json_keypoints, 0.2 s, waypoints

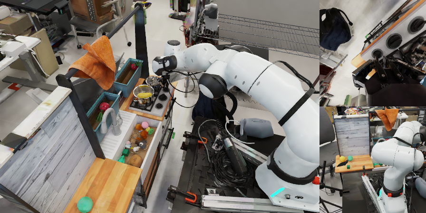R 612 -513 50, 15 -8 -99, 60 80 2, 25. Camera 279 460 926, 25 -65 -72, -93 -36 0
{"arm": {"points": [594.7, -502.8, 168.4, 598.5, -530.8, 49.6, 625.7, -494.6, 50.5]}}

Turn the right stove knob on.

{"arm": {"points": [592.9, -506.6, 166.9, 592.8, -536.6, 48.5, 620.8, -500.6, 48.1]}}
